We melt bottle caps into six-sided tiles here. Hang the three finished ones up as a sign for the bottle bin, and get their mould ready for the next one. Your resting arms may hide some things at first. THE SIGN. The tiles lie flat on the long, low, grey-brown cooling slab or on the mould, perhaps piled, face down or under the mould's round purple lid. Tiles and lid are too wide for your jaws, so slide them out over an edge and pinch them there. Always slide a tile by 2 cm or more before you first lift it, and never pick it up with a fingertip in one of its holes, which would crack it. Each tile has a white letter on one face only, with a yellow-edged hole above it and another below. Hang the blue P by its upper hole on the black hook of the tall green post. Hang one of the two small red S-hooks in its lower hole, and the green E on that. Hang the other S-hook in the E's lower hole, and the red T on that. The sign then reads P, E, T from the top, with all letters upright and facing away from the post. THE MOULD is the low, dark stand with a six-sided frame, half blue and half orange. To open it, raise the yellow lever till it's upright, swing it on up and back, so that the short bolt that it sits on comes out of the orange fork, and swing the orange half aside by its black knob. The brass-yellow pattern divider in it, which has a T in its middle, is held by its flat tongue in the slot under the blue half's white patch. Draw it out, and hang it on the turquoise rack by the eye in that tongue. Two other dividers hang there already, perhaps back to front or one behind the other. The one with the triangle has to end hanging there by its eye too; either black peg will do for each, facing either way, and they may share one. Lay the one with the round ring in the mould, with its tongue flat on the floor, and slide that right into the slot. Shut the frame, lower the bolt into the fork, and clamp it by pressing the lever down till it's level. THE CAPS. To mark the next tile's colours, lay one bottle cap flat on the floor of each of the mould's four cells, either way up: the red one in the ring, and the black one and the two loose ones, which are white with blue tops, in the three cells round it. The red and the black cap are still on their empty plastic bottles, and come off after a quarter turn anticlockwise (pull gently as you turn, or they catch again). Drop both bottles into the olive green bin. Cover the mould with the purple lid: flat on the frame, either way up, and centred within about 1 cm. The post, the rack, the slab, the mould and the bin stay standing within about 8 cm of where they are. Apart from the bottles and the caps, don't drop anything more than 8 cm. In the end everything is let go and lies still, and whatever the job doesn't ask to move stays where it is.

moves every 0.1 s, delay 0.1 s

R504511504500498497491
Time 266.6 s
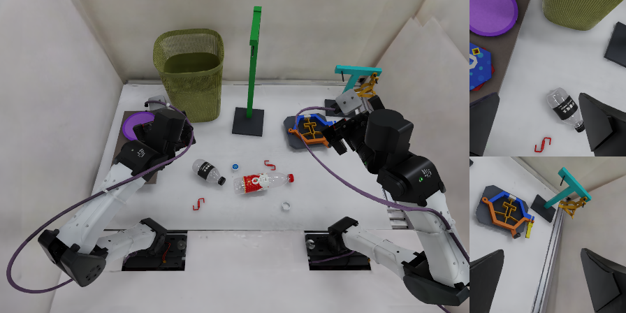C560 R577643360494534594578443526090 L446671369483550585596489526090

R507523508500496494491
R510532511500494492483
R509530514502492491489
R505525517505490491482
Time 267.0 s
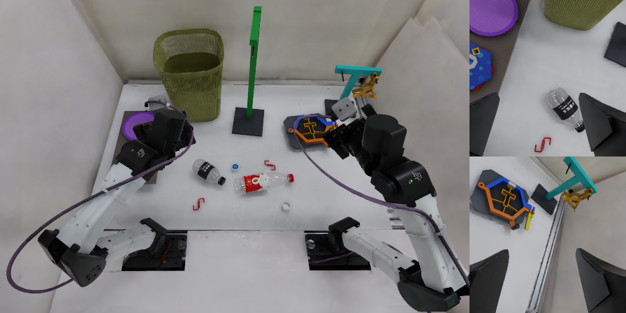C560 R581653361496540592574440529075 L446671369483550585596489526090

R503524519506488491489
R504525520507487490481
R505524521507487490488
R501512517508489492491
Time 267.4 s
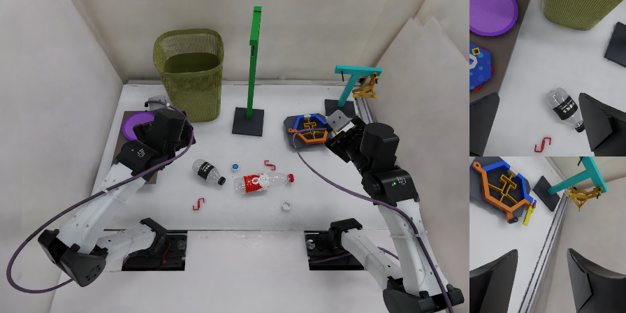C560 R586668365495543590565433536050 L446671369483550585596489526090

R500511517508488492486
R501512518509488491487
R503511516508490492491
R506517517507491491486
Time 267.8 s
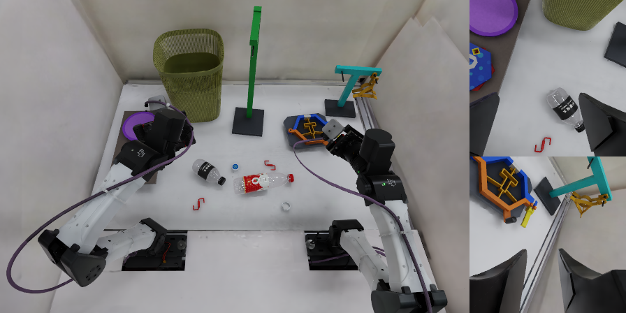C560 R588675368491543590558429540037 L446671369483550585596489526090

R505516518508489490487
R504515517507490491490
R506520518506491490484
R505520520507489489485
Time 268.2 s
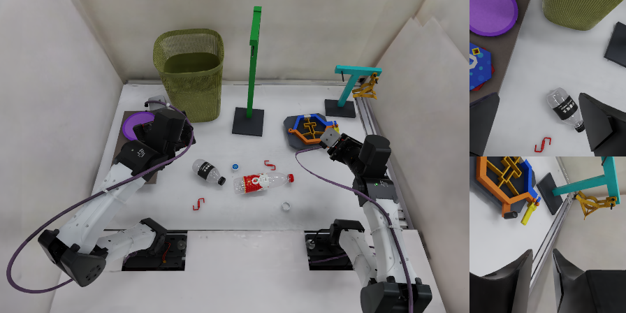C560 R591686372489544589548424543019 L446671369483550585596489526090

R508526522507489488489
R512530521506490487500
R510527523507489486500
R507518521508489487500
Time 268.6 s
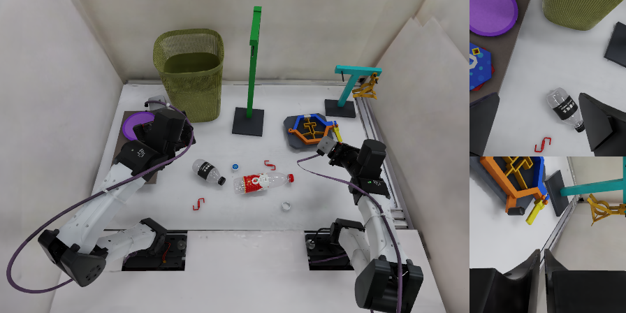C560 R595698376487547587538421548006 L446671369483550585596489526090

R507515521509489488494
R508513521510489488494
R509515520510490488500
R509517520509490488500
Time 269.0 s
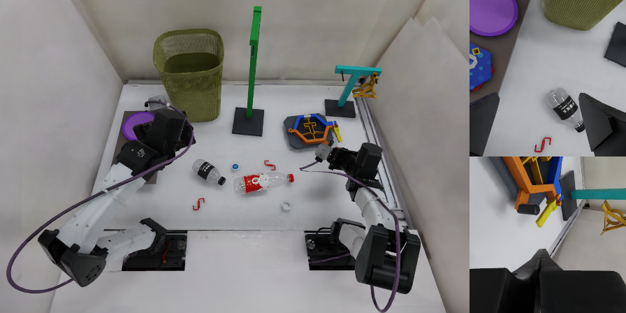C560 R599712380484550585526419553000 L446671369483550585596489526090

R507513519509490488500
R507509519510491488500
R507507518510492489500
R507508517509492490500
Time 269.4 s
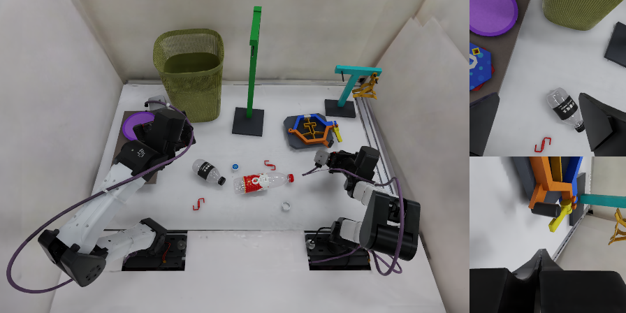C560 R601721384482551584515417554000 L446671369483550585596489526090

R508509516509492490500
R508509515508492490500
R504502512508494492500
R503500511508494493500
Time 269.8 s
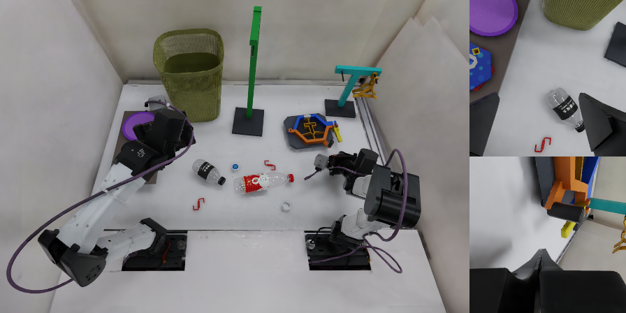C560 R604729387482552583507416554000 L446671369483550585596489526090

R503498511508494493500
R503503510506495494500
R503501508505496496500
R502497509506496496500
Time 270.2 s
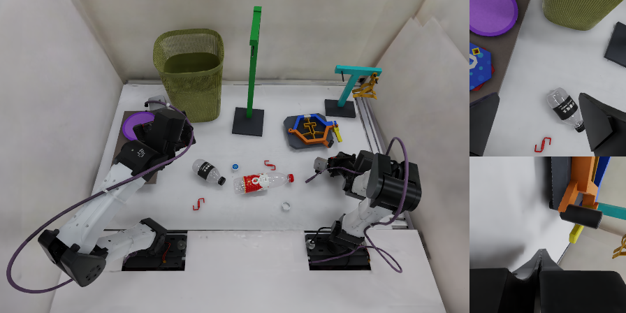C560 R605732388481552583501415553000 L446671369483550585596489526090

R503494510506496496500
R503497510505497496500
R504498510505497497500
R504497511505497497500
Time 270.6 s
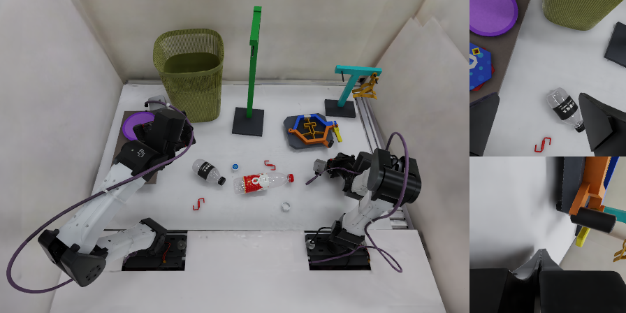C560 R605734389481552583498415552000 L446671369483550585596489526090

R505496511505497497500
R504492511506497497500
R502492509505498498500
R501492507504498499500
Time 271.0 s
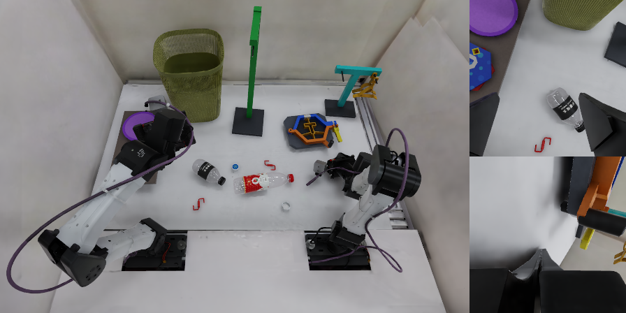C560 R606735390481551584495414551000 L446671369483550585596489526090

R501492507504498499500
R501492507504498499500
R501492507504498499500
R501493506503499500500
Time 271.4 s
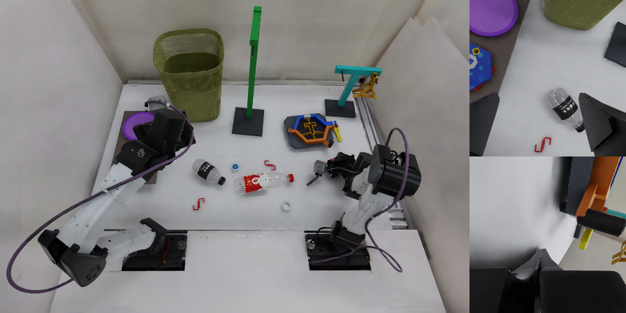C560 R606735390481550584494414550000 L446671369483550585596489526090

R501495504
R500498502
hold
hold
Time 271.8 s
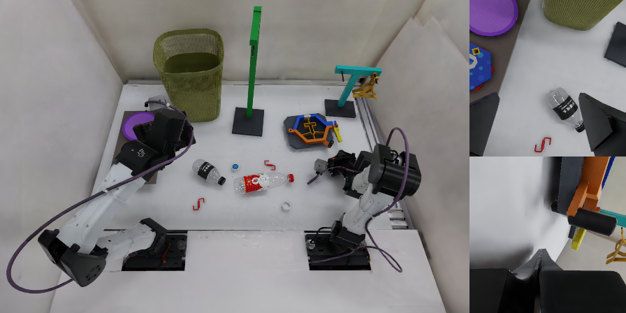C560 R606733392480548585493412548000 L446671369483550585596489526090

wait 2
R498500508
R496500516
R494500524
R492502525
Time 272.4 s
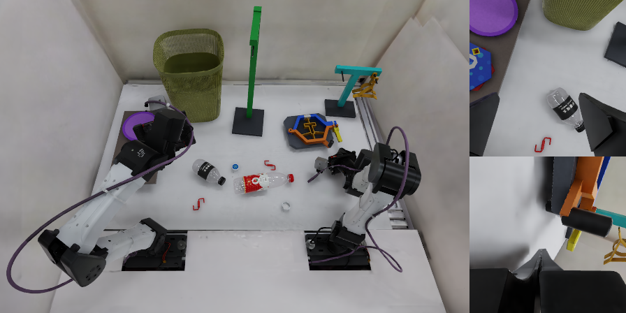C560 R606732395480547586493412546000 L446671369483550585596489526090

R494505516497502501500
R498507506496503501500
R501509498495504501500
R500510496495503501500
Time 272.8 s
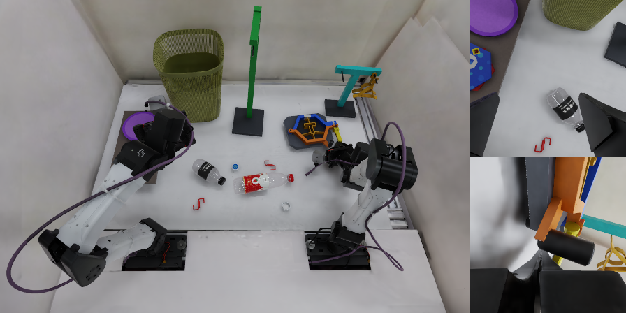C560 R605731401479545587493411545000 L446671369483550585596489526090

R500497495496503500500
R500485494496502500500
R499474496497502500500
R499465500
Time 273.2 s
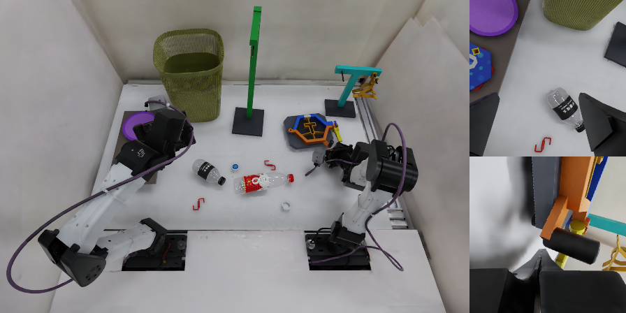C560 R605728400480547586494412547000 L446671369483550585596489526090

R499468505
R498473508
R497475512497501500500
R496475514
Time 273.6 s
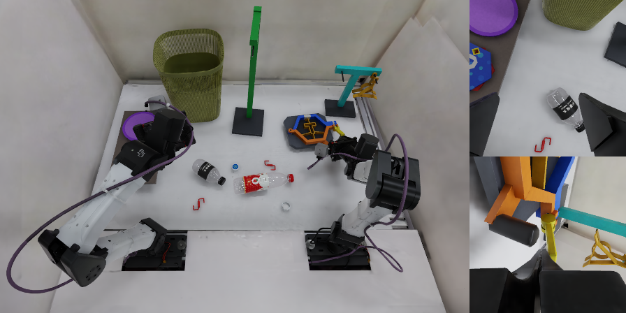C560 R605719403480547586494412547000 L446671369483550585596489526090

R496477518
R495478520
R495480524
R495484527
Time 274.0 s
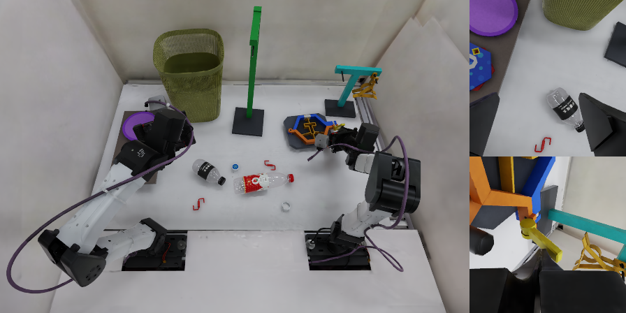C560 R604712409480548585493412548000 L446671369483550585596489526090

R495489531
R495497530
R496502522497502501500
R497505518497502501500
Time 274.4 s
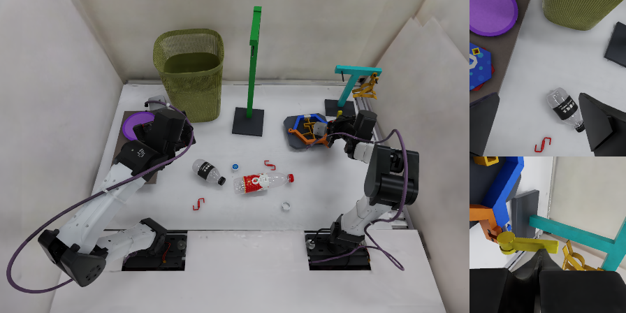C560 R603708419480546586493411546000 L446671369483550585596489526090

R497506514497502501500
R497506514
R497506512
R498505508
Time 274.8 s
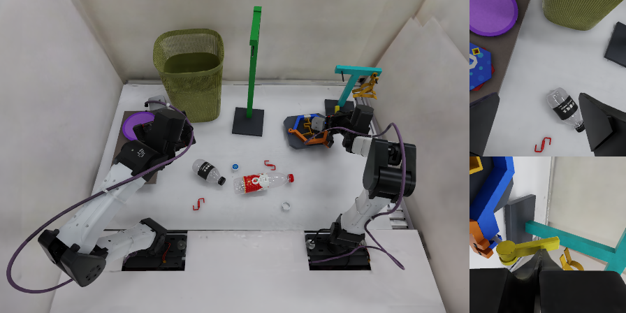C560 R602709423480547586493412547000 L446671369483550585596489526090

R498507506
R497509505
R497511506
R497512507
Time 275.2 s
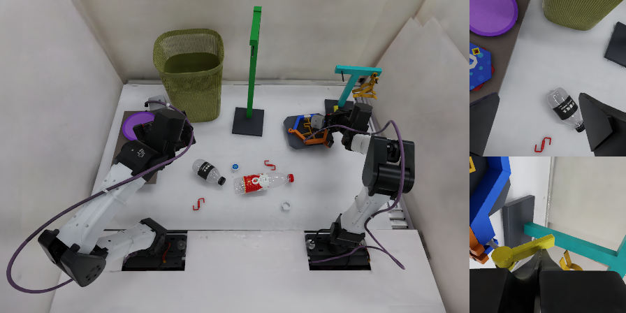C560 R602710426480547586494412547000 L446671369483550585596489526090

R497510505
R497507503
R497503501
R497503501
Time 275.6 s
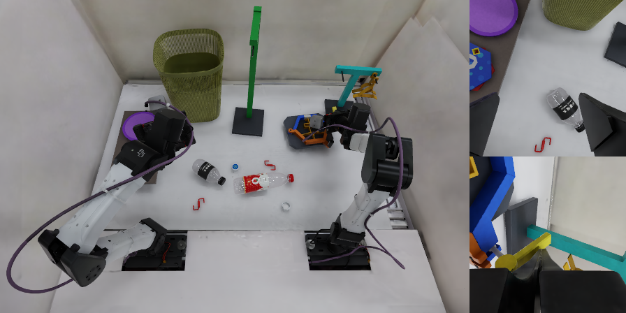C560 R602712427480548586494412548000 L446671369483550585596489526090

R497503501
R498503501
R499502500
R499502500
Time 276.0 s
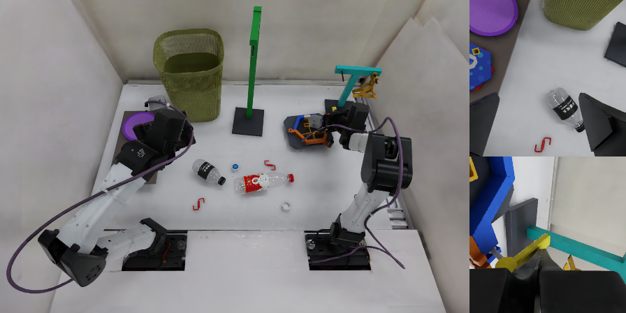C560 R602712427481548586494412548000 L446671369483550585596489526090

R500502499
R500502499
R500502499
R500502499
R500502499
R500502499
R500502499
hold
R500497497
R501491495
R501485492
R502480490
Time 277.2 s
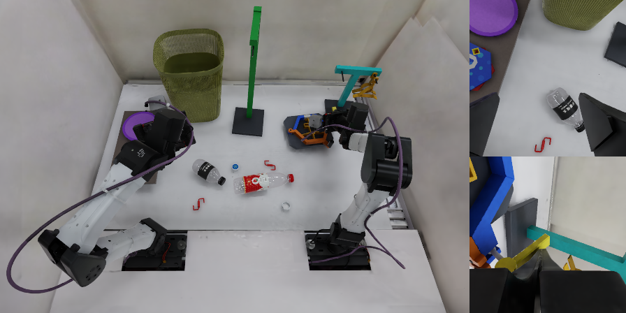C560 R602712427481548586494413548000 L446671369483550585596489526090

R502475489
R503470490
R498466480496499500514
R494464470489498502507
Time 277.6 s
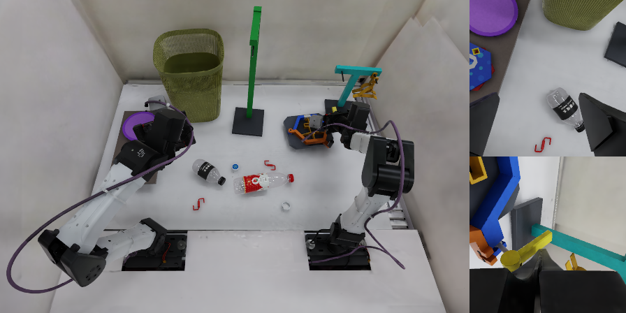C560 R601710423480553583495415553001 L446671369483550585596489526090

R489463460482498503509
R488465455478498503500
R487477451474497504508
R486490447470497505505
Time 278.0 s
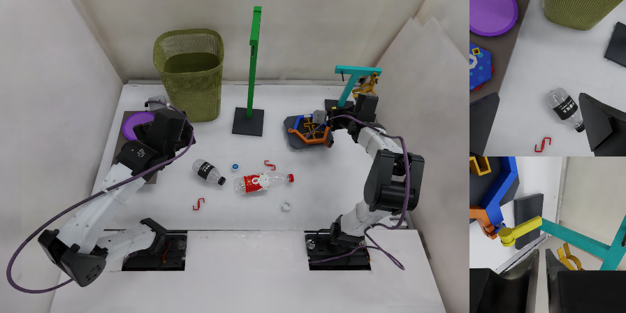C560 R599698415479564574497424565011 L446671369483550585596489526090

R485501448467497505509
R485505450467496505506
R487509456468496505512
R490518461468496505508
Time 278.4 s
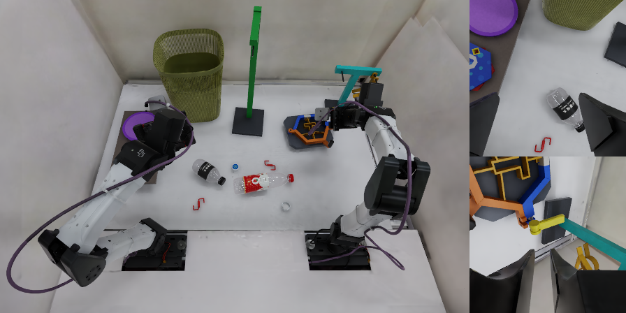C560 R596697404474580554500445583021 L446671369483550585596489526090

R492529466467496505512
R493531470467496506507
R494527475470495505507
R495521478475495505500
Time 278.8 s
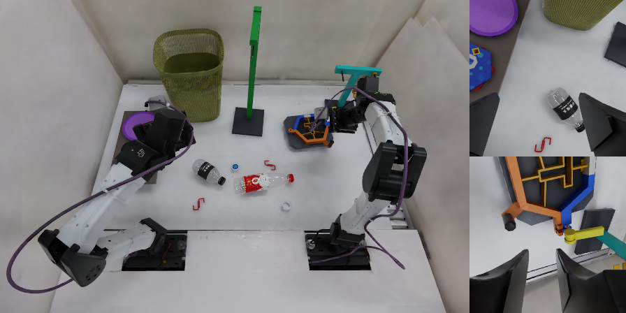C560 R595706399469591526502473596034 L446671369483550585596489526090

R495516479479496504500
R495508481486496503500
R496504484488496503500
R496503486490496503500
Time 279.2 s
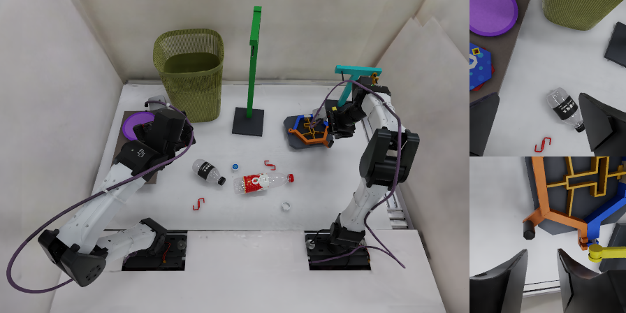C560 R594712396466594510501490599035 L446671369483550585596489526090

R497503489490496503500
R497506489489497503500
R497505488489497503500
R497504488490497503500
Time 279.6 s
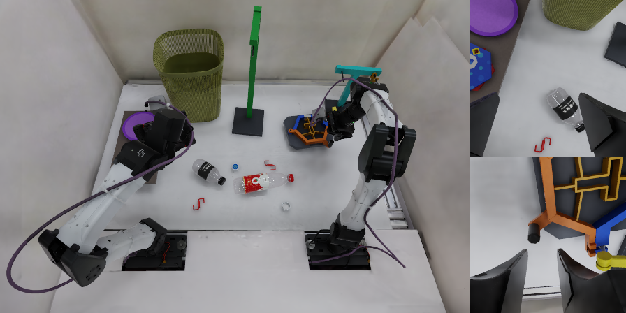C560 R594715395465594502501498600035 L446671369483550585596489526090

R497500488493497503500
R497497489495497502500
R497495491497497502500
R498495493498497502500
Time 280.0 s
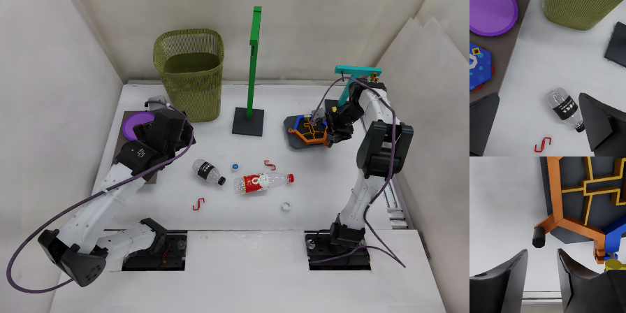C560 R594716394464593497501503600035 L446671369483550585596489526090

R498495493498497502500
R498496493498497502500
R498497494499497502500
R498497496
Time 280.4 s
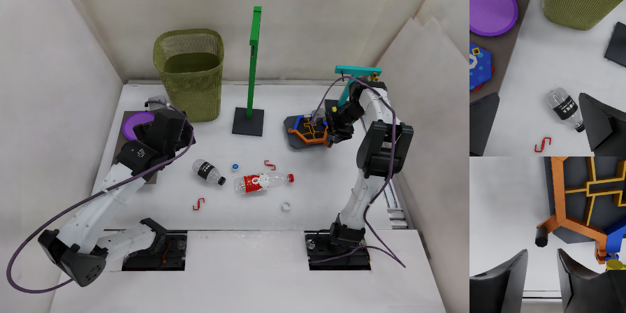C560 R594715393464593496499504600035 L446671369483550585596489526090

R499498498
R499498499
hold
hold
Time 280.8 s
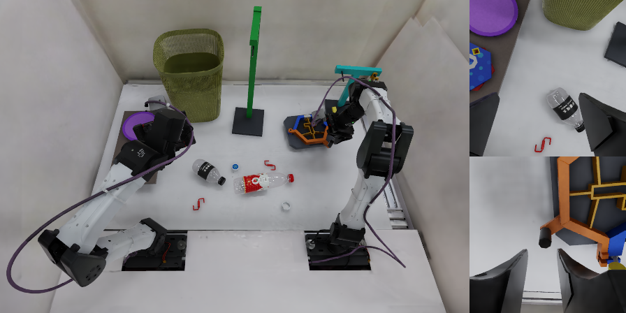C560 R593715392463593494497505600035 L446671369483550585596489526090

hold
hold
hold
hold
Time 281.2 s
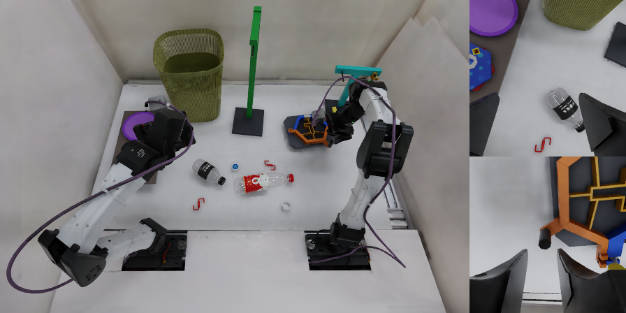C560 R593715392462592494497505600035 L446671369483550585596489526090

R500509501
R500519502
R501529503
R501534504
R502526506
R501519506
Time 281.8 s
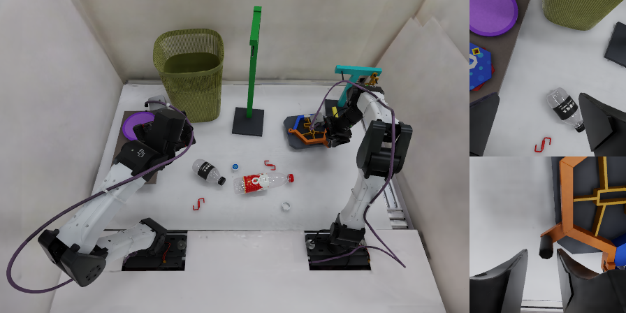C560 R593721392462592495497505600035 L446671369483550585596489526090

R501514504
R501512502
R501512499
R501511499
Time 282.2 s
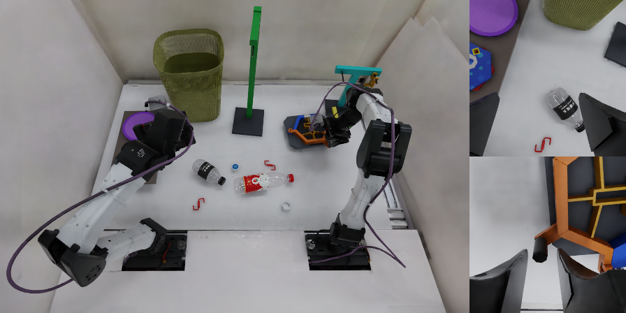C560 R593722394462593497497503600035 L446671369483550585596489526090

R500510498498501500465
R500507499498501500465
R500503500499501500477
R500502499499501500484
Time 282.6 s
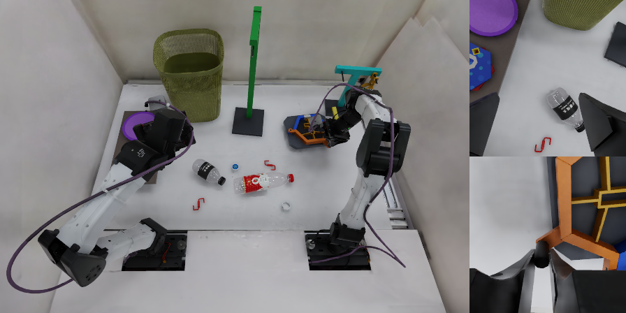C560 R593724393462592495497504600017 L446671369483550585596489526090

R500502499499501500484
R500502499499501500484
R498502495499504500490
R496502492499507500490
R492502485499512500490
R490502481499517500490
R487502479499519499490
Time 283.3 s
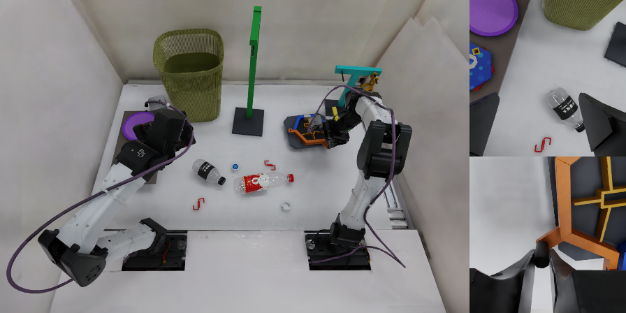C560 R592724390461592499506504600017 L446671369483550585596489526090

R486502479499521499490
R484502480499521499490
R483502481499521499490
R488502487499516499490
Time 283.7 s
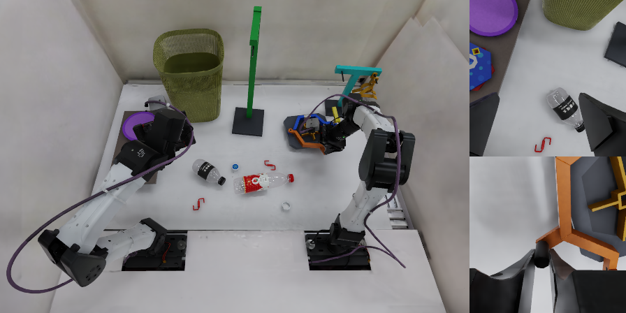C560 R587724384462592506525504597017 L446671369483550585596489526090

R488502488499515499490
R489502489499514499490
R488502488498514499490
R489502490498512499490
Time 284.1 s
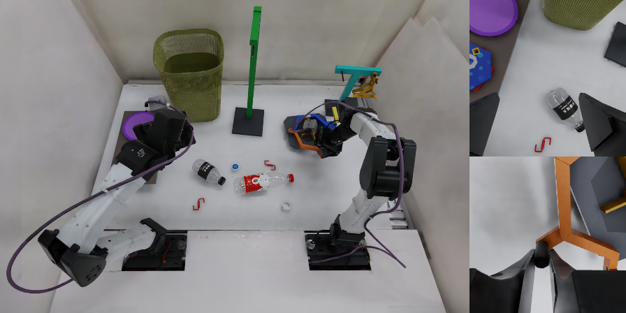C560 R584724381462592511536504593017 L446671369483550585596489526090

R490502491498511499490
R490502492498511499490
R492501493499509499490
R492502493499509499490
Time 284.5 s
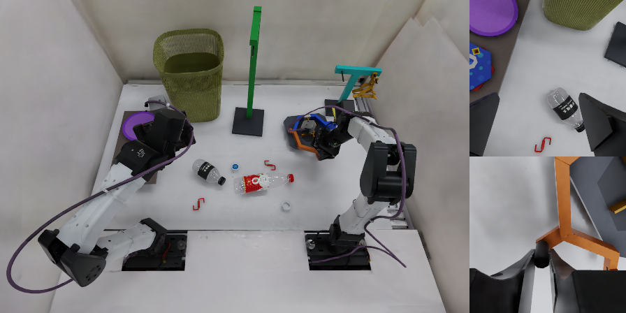C560 R581724378463592514544504590017 L446671369483550585596489526090

R492502493499509499490
R493502495499507499490
R496502496499505498490
R498502497499504498490
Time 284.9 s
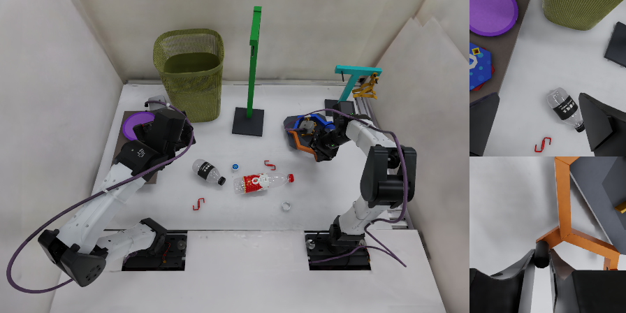C560 R579724377464592515549504587017 L446671369483550585596489526090

R498501498499503498490
R498502498499503499490
R499501498
R499501498
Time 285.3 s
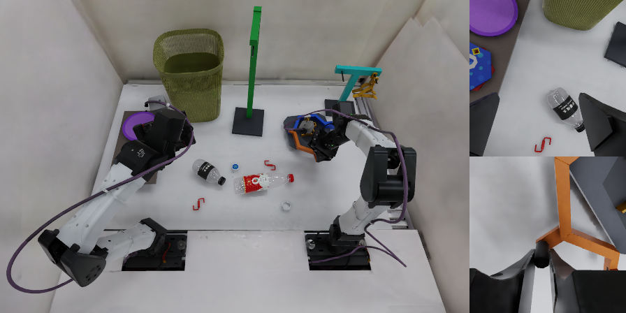C560 R579724377464592515550505587017 L446671369483550585596489526090

R499501498
R499501499
hold
hold
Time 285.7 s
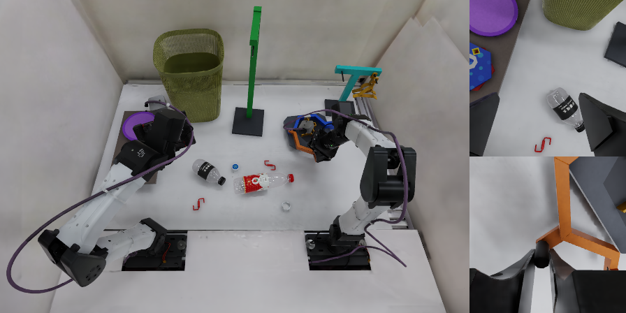C560 R579724377465592515551505586017 L446671369483550585596489526090

hold
hold
R500501499500500499520
R500501499500500499520
R500501499500500499519
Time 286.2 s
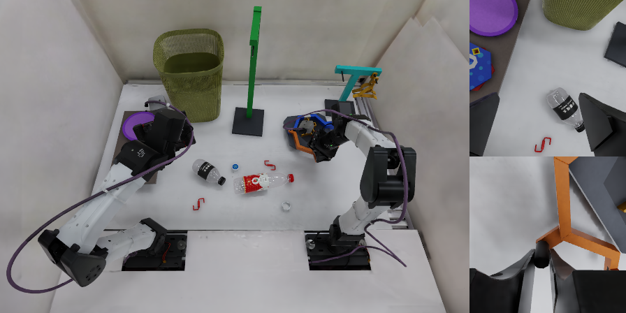C560 R578725375465592514552507585034 L446671369483550585596489526090

R502498503
R503496505502499498500
R503496505502499498500
R503496505502499499500
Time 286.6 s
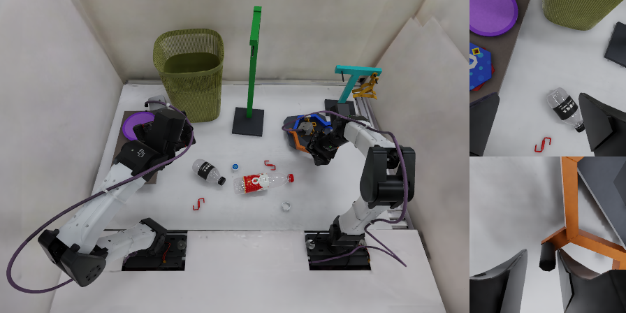C560 R578726375465593514552507585036 L446671369483550585596489526090

R502488505
R501480505
R501471504
R501468500
